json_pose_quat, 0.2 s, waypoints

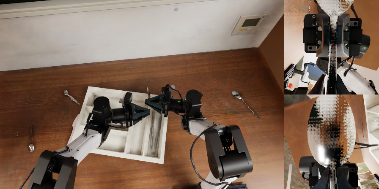R 381 -62 199, 25 97 -1, -27 6 -96, 7. L 331 -52 211, 4 -100 -8, 28 -7 96, 11. Camera 59 -16 917, 45 -3 -89, -10 -99 -2
{"right": {"position": [0.381, -0.062, 0.199], "rotation": [0.704, -0.685, 0.186, 0.007], "gripper": 0.007}, "left": {"position": [0.331, -0.052, 0.211], "rotation": [0.672, 0.727, 0.117, -0.083], "gripper": 0.011}}

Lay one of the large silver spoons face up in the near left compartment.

{"right": {"position": [0.382, -0.062, 0.199], "rotation": [0.705, -0.684, 0.187, 0.007], "gripper": 0.000}, "left": {"position": [0.333, -0.052, 0.211], "rotation": [0.672, 0.726, 0.121, -0.081], "gripper": 0.000}}
